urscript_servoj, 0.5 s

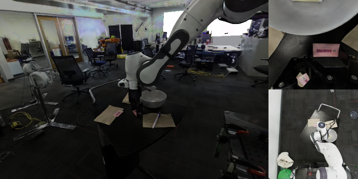R joints -20 46 19 -98 -22 141 -41, 666 -34 6, 0 -1 -100, -77 63 -1, 72. Camera 378 542 455, 41 -81 -42, -90 -43 -4
servoj([-0.3537, 0.8092, 0.3300, -1.7038, -0.3861, 2.4557, -0.7169])
rq_move(47)

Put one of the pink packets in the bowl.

servoj([-0.3673, 0.7869, 0.3446, -1.7146, -0.3731, 2.4410, -0.7276])
rq_move(195)
